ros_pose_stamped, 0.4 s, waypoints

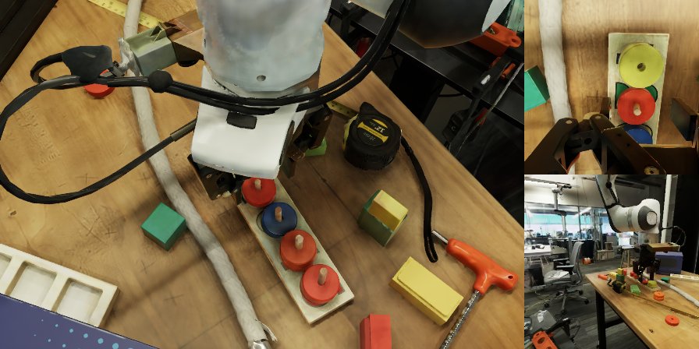R 567 32 32, -1 -1 -100, -95 32 0, 56. Camera 777 203 560, -36 -29 -88, -66 75 2
pose: {position: {x: 0.5669, y: 0.0315, z: 0.0321}, orientation: {x: 0.585, y: -0.811, z: 0.003, w: 0.006}}
gripper: {position: 0.0559}

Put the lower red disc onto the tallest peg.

pose: {position: {x: 0.5716, y: 0.0327, z: 0.0276}, orientation: {x: 0.584, y: -0.812, z: 0.000, w: 0.003}}
gripper: {position: 0.0552}
